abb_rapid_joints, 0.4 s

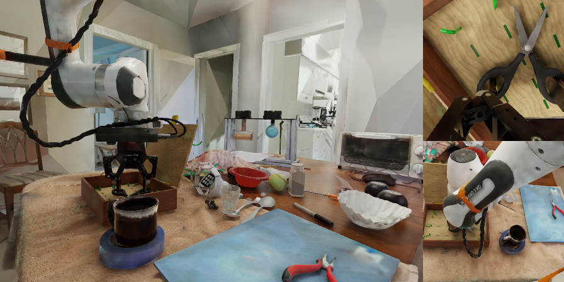R joints -20 15 39 -147 -27 157 -14, 407 178 38, 0 -1 -100, -84 55 -1, 60. Camera 166 -401 233, 68 73 -9, 74 -68 3
MoveAbsJ [-20.1,15.3,39.0,-146.9,-27.2,156.9,-14.1], vmax, fine, tool0;
g_MoveTo 60.3;

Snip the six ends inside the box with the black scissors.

MoveAbsJ [-17.9,15.1,41.4,-146.8,-26.6,154.7,-14.5], vmax, fine, tool0;
g_MoveTo 60.8;
